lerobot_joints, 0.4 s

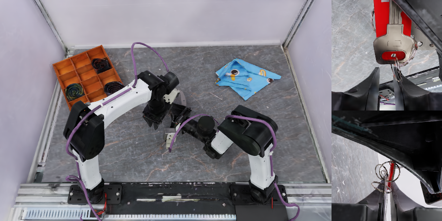R joints 45 114 29 87 -10 -75, 320 20 124, 56 83 3, 20 -18 96, 8. L joints -42 107 90 -69 -1 -10, 244 82 110, 5 -3 -100, -53 -85 -1, 19. Camera -164 2 955, 49 4 -87, 1 -100 -4
{"right_j1.pos": 45.4, "right_j2.pos": 114.2, "right_j3.pos": 28.9, "right_j4.pos": 87.0, "right_j5.pos": -10.1, "right_j6.pos": -74.6, "right_grip.pos": 9, "left_j1.pos": -42.2, "left_j2.pos": 107.2, "left_j3.pos": 89.5, "left_j4.pos": -68.7, "left_j5.pos": -1.3, "left_j6.pos": -9.9, "left_grip.pos": 23}

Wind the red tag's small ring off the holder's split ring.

{"right_j1.pos": 46.1, "right_j2.pos": 115.6, "right_j3.pos": 29.0, "right_j4.pos": 84.2, "right_j5.pos": -10.8, "right_j6.pos": -74.6, "right_grip.pos": 0, "left_j1.pos": -44.5, "left_j2.pos": 89.4, "left_j3.pos": 68.8, "left_j4.pos": -40.5, "left_j5.pos": -6.4, "left_j6.pos": -10.1, "left_grip.pos": 23}
